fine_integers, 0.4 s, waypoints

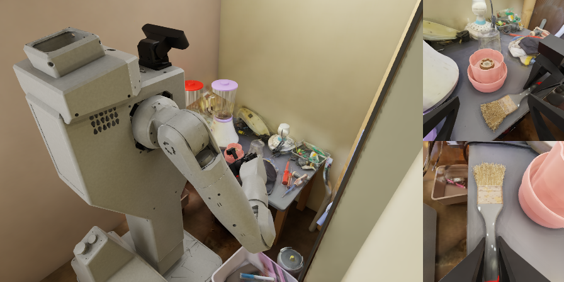R 497 -31 14, 13 68 -72, 98 -18 1, 18. L 493 94 112, 73 -57 -38, -61 -79 0, 89. Camera -423 -666 964, 63 53 -56, 64 -77 0
49676,-3076,1425,-19486,-16314,-8014,1771,49290,9408,11233,22181,-7568,14940,8906

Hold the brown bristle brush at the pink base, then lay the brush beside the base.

49800,-3195,1581,-19492,-16323,-8057,3642,49290,9408,11233,22186,-7579,14918,8980
